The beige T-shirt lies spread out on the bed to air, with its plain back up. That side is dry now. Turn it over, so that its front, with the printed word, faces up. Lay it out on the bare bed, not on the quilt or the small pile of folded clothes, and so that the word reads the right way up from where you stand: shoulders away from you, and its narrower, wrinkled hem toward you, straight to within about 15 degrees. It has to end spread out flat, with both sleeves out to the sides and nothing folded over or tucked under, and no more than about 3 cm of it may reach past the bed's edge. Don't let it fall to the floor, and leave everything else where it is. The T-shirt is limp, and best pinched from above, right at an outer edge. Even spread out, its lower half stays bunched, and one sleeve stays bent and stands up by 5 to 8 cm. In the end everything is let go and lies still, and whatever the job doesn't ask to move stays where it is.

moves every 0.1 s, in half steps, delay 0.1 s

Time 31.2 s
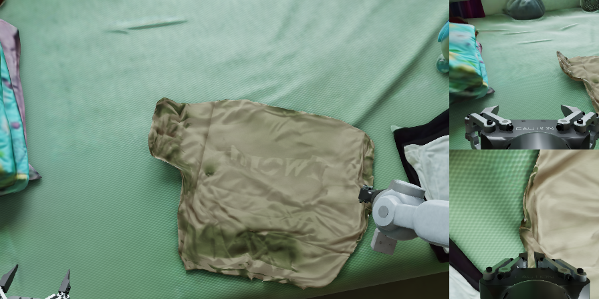C570 R589795333508590542404496527011e626655270 L413747282506556582600500492101e407654145

R499502496500500500491
R498502498500500500491
R500502498498500500491
R501462508499496494491
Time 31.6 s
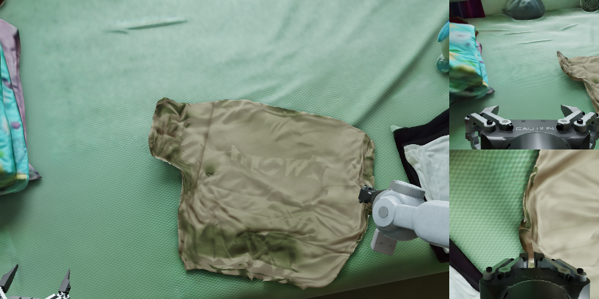C570 R589796333508590542404496528010e626654270 L413747282506556582600500492101e407654145

R499420518498492489491
R494394538500492488491
R489392543502492488491
R483394542502490488491
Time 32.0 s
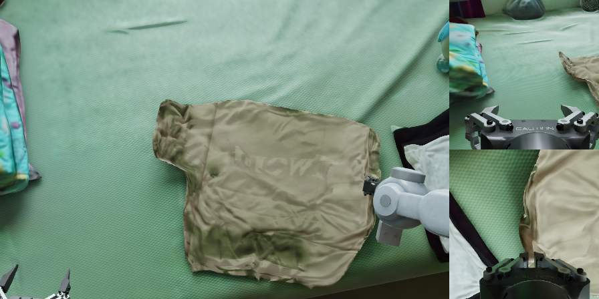C570 R590782335515591540403506523010e629647270 L413747282506556582600500492101e407654145

R487394541502490488491
R485392540502490488491e514476488
R487392541502492488491e512482488
R485396540504492488491
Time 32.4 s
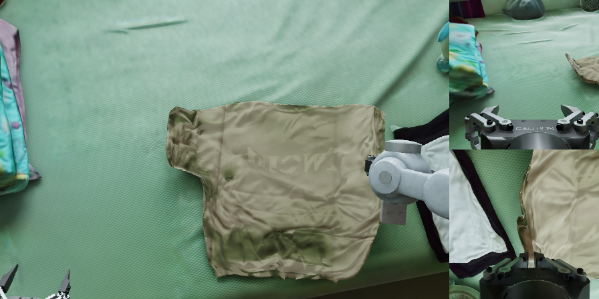C570 R589761341521589540403516516010e631641269 L413747282506556582600500492101e407654145

R486394538504492488491
R489432529503496494491
R493470519
R501492506
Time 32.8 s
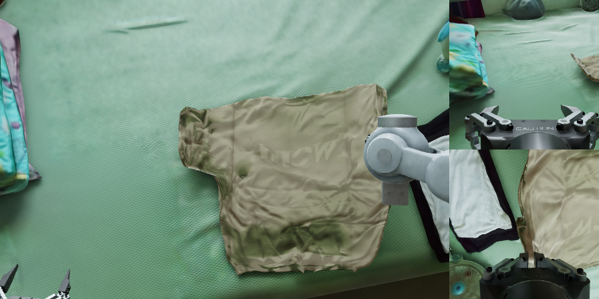C570 R587747345525588541403522512010e632638269 L413747282506556582600500492101e407654145

R501494508
R501494508
R501494508
R501494506
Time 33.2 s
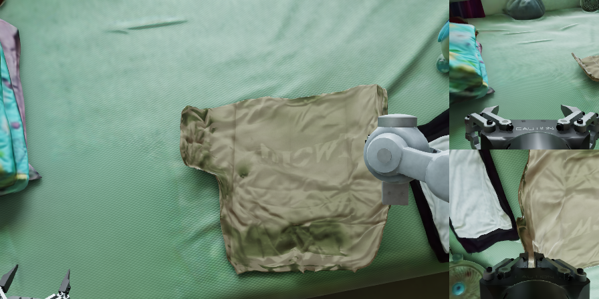C570 R587746345525588541403522512010e632638269 L413747282506556582600500492101e407654145

R501496504
R501496504
R502498502
hold
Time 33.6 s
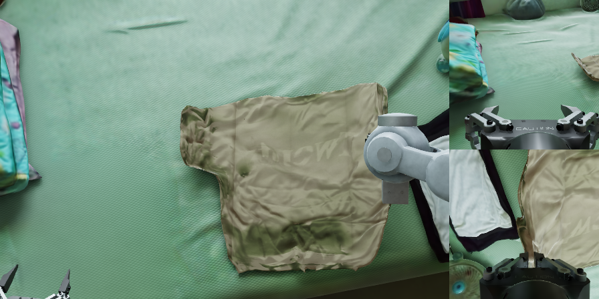C570 R587746346525588541403522512010e632638269 L413747282506556582600500492101e407654145

hold
hold
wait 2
R494452509500496500491
R491404519
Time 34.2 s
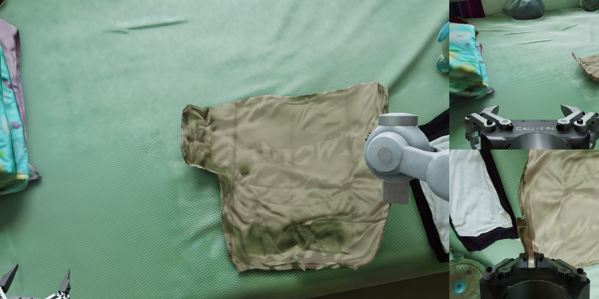C570 R587745346525588541403522511010e632637269 L413747282506556582600500492101e407654145

R483378530502494498491
R481382529502492498491
R481384529502492498491
R482382534502494498492
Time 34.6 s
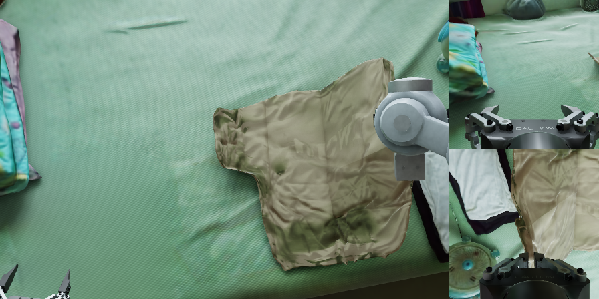C570 R585722351525587542403524508010e634631267 L413747282506556582600500492101e407654145

R480382533
R482382534504494499492
R482380534505496505492
R483382532504498513492
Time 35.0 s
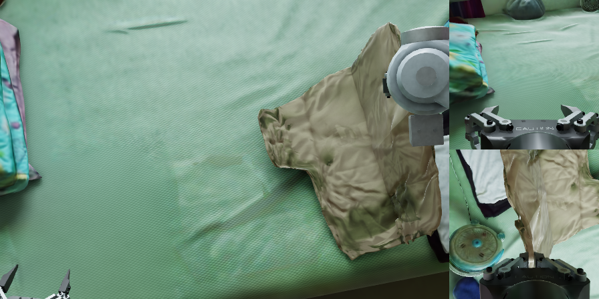C570 R583699356524587543403524505010e634626268 L413747282506556582600500492101e407654145

R491378533507502521492
R497378530508506528492
R499378528507508530492
R499380530507508530492
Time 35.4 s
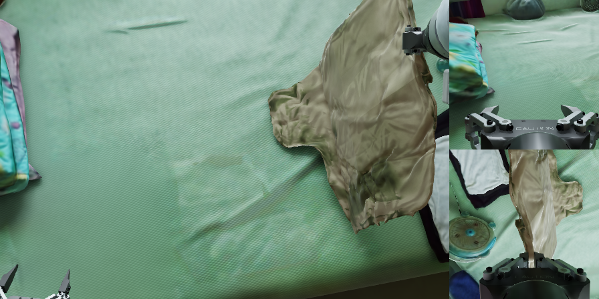C570 R580675361510589545401508507010e635622266 L413747282506556582600500492101e407654145

R499380530509508530492
R499378528509508530492e504468490
R472442510504500513492e497472504
R446506495500490498492
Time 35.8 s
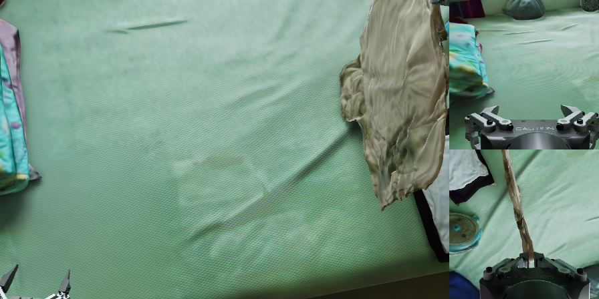C570 R579653366495587549402487513010e636617265 L413747282506556582600500492101e407654145

R401556476494480489492
R385566471494478487492
R379570468494476487492
R387568470494476487492e458484558
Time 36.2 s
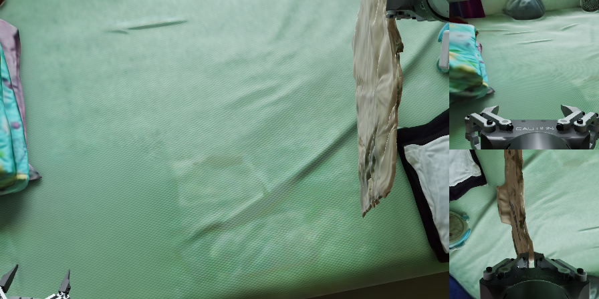C570 R561661363496588547400494502010e631615272 L413747282506556582600500492101e407654145

R418566479495482491492e469482542
R450562486497490493492
R473560490499494496492
R474562488498494498492
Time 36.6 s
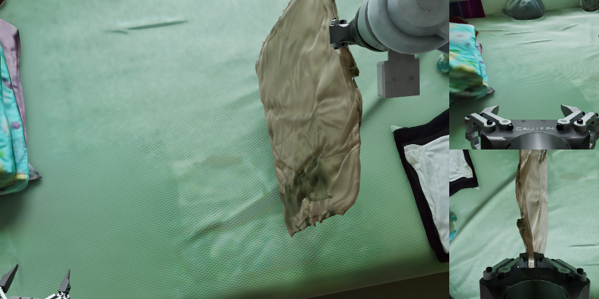C570 R547674360496589545400500492010e626614280 L413747282506556582600500492101e407654145

R476556488496496497492e488494514
R472550487496494497492e483486518
R440538484499492496492
R405534476499492494492
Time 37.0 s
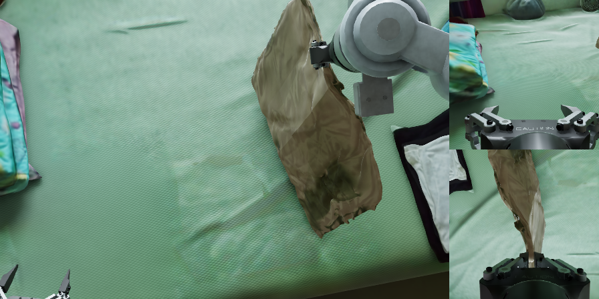C570 R541684358497590544401501490010e622614285 L413747282506556582600500492101e407654145

R376542466499492496492
R372552463
R384564465
R395572471e401506559
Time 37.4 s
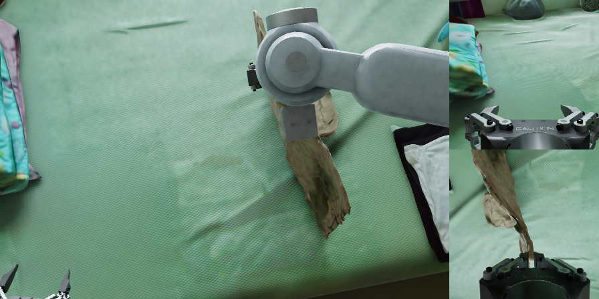C570 R517692353497590544401503487010e606614298 L413747282506556582600500492101e407654145

R433584477e425508540
R466596482495498495492
R491608482493500495492
R494612477492500497492
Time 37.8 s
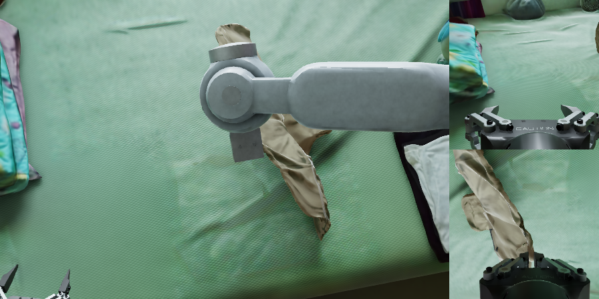C570 R502705351496589545401503486010e592617307 L413747282506556582600500492101e407654145

R484584485
R474564488e457518515
R434550479497500504492e436520520
R407540475497500506492
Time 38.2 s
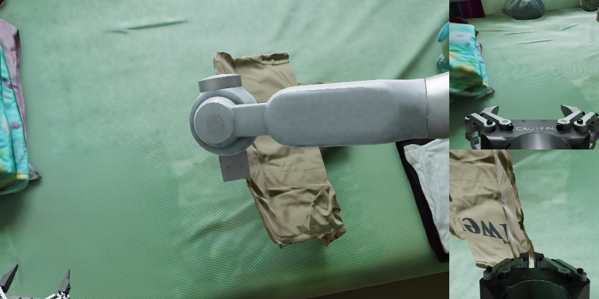C570 R498721349496590543401503486010e584624309 L413747282506556582600500492101e407654145

R385542469494498509492
R385546471494500511492
R399554474496500512492
R411562475496500512492
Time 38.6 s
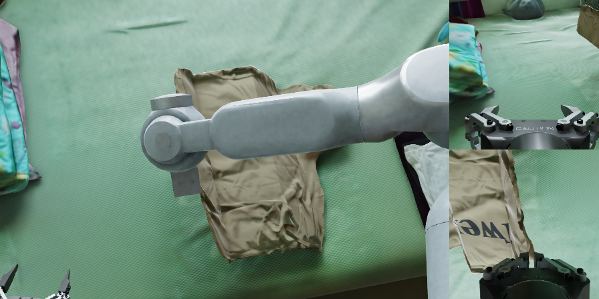C570 R473730343489590541401494486009e567634312 L413747282506556582600500492101e407654145

R442572483497500508492e457568491
R467576491e472570485
R485578490
R487574490
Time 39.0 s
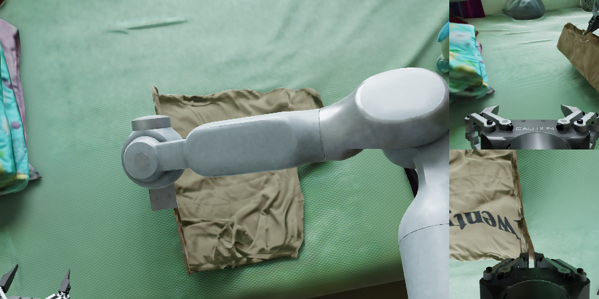C570 R464743342485590541401491486009e560644311 L413747282506556582600500492101e407654145

R491568492498500502492
R493564493e491554482
R466554486497500504492e475558478
R435548473495500507492
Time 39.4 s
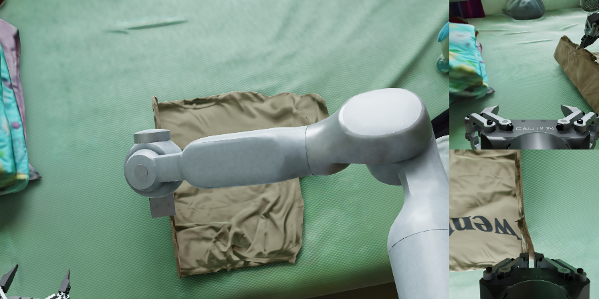C570 R462755341484590541402489486009e556653308 L413747282506556582600500492101e407654145

R407542471492498525492
R401546474489500543492
R413562476485502554492e528592450
R415574474484502564492e533606434
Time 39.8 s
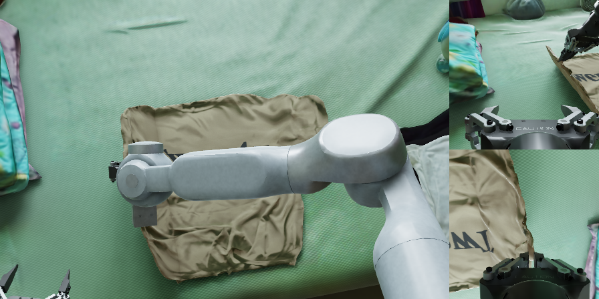C570 R442763337462586535407465486009e552664302 L413747282506556582600500492101e407654145

R435596473481504558492
R447606477484502548492
R476574484490502523492
R506540489
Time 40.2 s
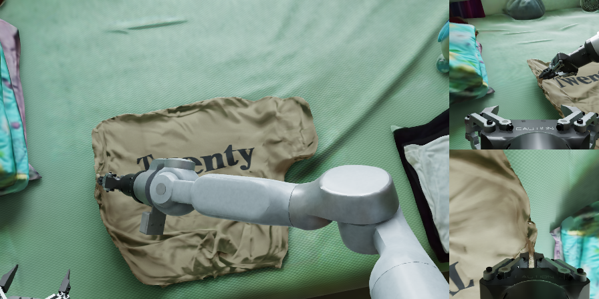C570 R427778333431567528429431491009e553681291 L413747282506556582600500492101e407654145

R505508497
R501506496
R501506496
R501504496
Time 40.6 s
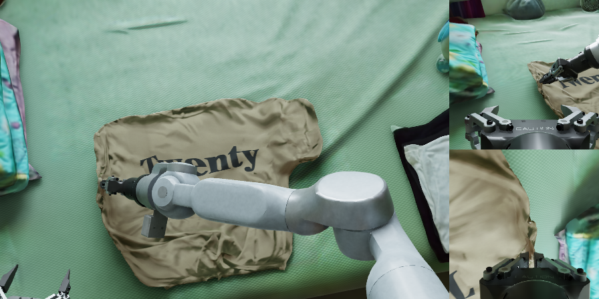C570 R427780333432567528429430493009e552683289 L413747282506556582600500492101e407654145

R501502496
R501502496
R501502496
R501502496
R501502496
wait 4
R500500500500500500528
R500500500500500500528
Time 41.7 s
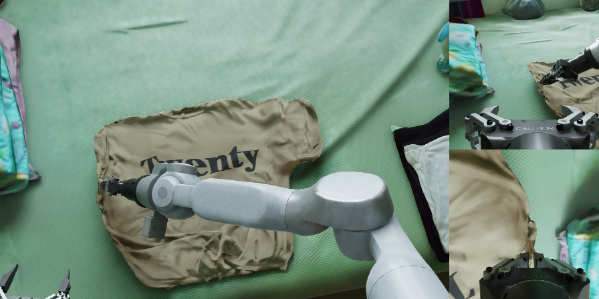C570 R428781332432568527428431493014e552683289 L413747282506556582600500492101e407654145

R498498502502500500522
R497496504502500502507
R498496502
hold
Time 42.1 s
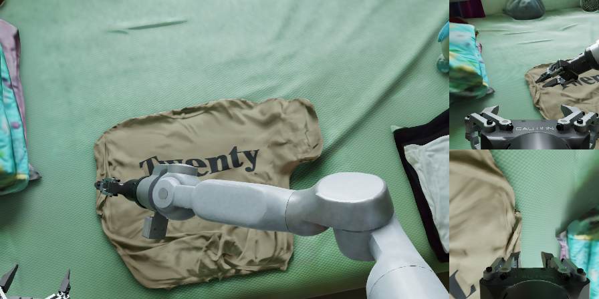C570 R428781332432568528428431493036e552683289 L413747282506556582600500492101e407654145

hold
R498498502
R532470501498500500509
R569442499498500500509
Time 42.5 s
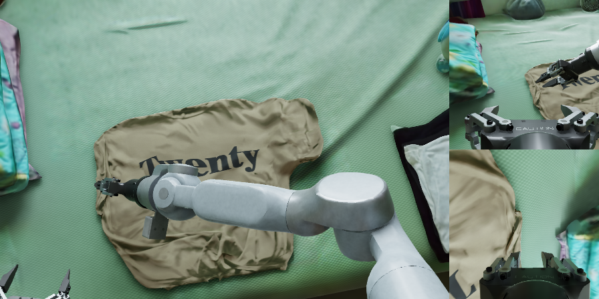C570 R429781332432568527428431493037e555682289 L413747282506556582600500492101e407654145

R586426506500500500515
R574422494498498502511
R581416491496498501508
R594412495e617460491
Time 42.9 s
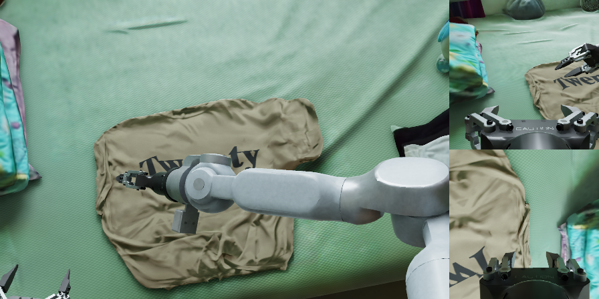C570 R447768332433569526428431495053e576675292 L413747282506556582600500492101e407654145

R602410496498498502500e621458479
R603414490496498501500
R611418492
R610416495498500500500
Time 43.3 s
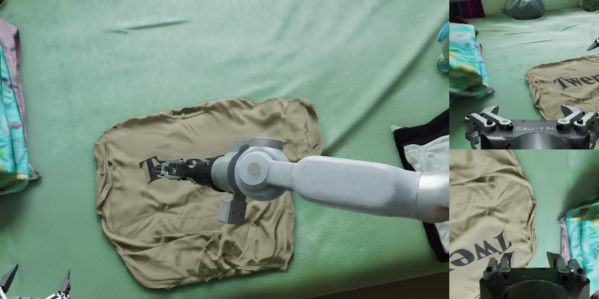C570 R470752331433570524427432496055e600665288 L413747282506556582600500492101e407654145

R614426494496500499500
R616428496496498499500e595446436
R622436497e591448426
R624444496496502499500
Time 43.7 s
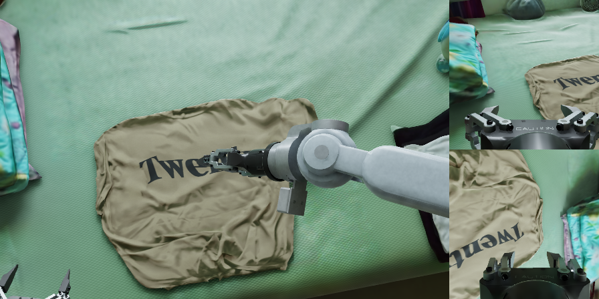C570 R498736331433571522427432498055e622650276 L413747282506556582600500492101e407654145

R627454492
R626454498498500500500
R621462501496500499500
R613466504
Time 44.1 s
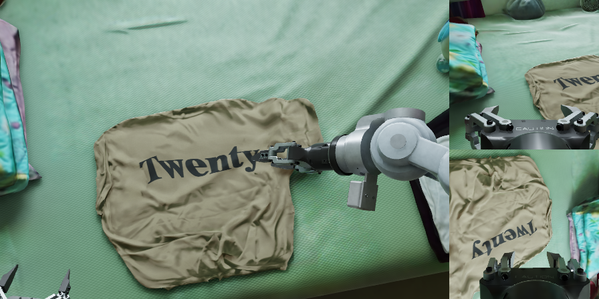C570 R521729329434573519426433500055e635639262 L413747282506556582600500492101e407654145

R609472503498502500500
R611476504496502497500
R566486507
R523494510
